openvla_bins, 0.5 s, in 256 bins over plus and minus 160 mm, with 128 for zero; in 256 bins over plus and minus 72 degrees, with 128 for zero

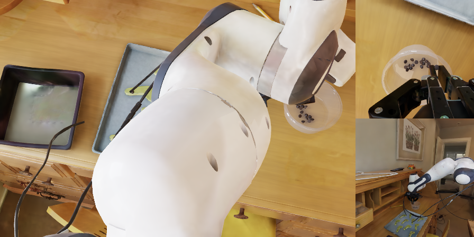R 236 -61 847, 19 33 92, -10 -93 35, 6. Camera 843, 0 -36 -93

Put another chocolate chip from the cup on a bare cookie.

67 141 158 128 131 140 1
